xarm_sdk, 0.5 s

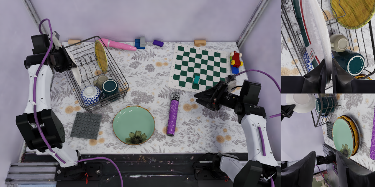R 261 -210 220, 59 73 -35, -13 -35 -93, 36. L 423 338 227, 69 -20 -70, 15 -91 40, 6. Camera -161 46 979, 50 -1 -87, -1 -100 1
right.set_servo_cartesian([261.2, -210.0, 219.8, -110.9, -6.5, -36.4])
right.set_gripper_position(351)
left.set_servo_cartesian([423.3, 337.6, 226.6, 150.4, -36.2, 27.9])
left.set_gripper_position(59)

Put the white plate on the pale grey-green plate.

right.set_servo_cartesian([261.0, -209.9, 219.7, -110.9, -6.5, -36.3])
right.set_gripper_position(356)
left.set_servo_cartesian([405.4, 326.3, 294.3, 148.2, -38.9, 29.9])
left.set_gripper_position(0)
